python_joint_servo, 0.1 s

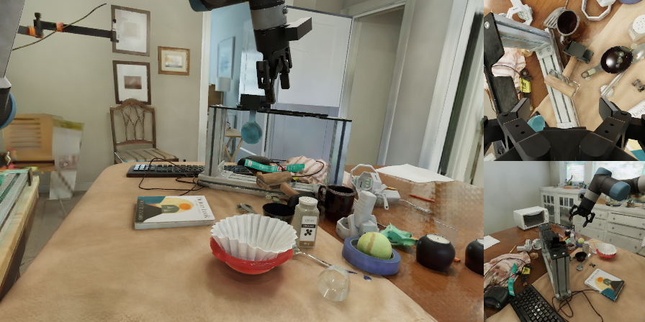R joints -191 -70 87 -123 -71 33, 710 87 320, 31 28 -91, -59 -69 -42, 85. Camera 478 -619 312, 21 95 -22, 98 -20 8
arm.servo_j([-3.326, -1.213, 1.514, -2.146, -1.233, 0.584])
arm.gripper.move(0.085)

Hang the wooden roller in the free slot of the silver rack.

arm.servo_j([-3.325, -1.193, 1.500, -2.136, -1.226, 0.597])
